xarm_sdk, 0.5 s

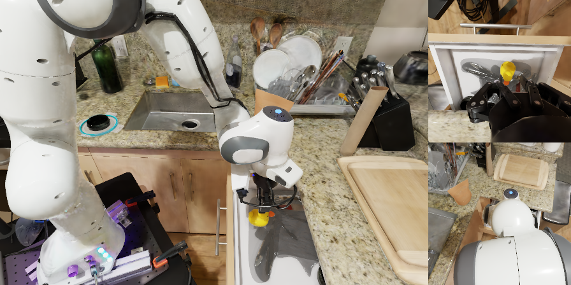R 463 -185 141, 2 -1 -100, 60 80 1, 53. Camera 83 -461 764, 45 63 -64, 82 -58 0
arm.set_servo_cartesian([463.3, -184.8, 140.8, 179.7, 1.1, 142.8])
arm.set_gripper_position(510)

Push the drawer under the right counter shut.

arm.set_servo_cartesian([336.0, -118.8, 157.7, 180.2, 0.0, 141.8])
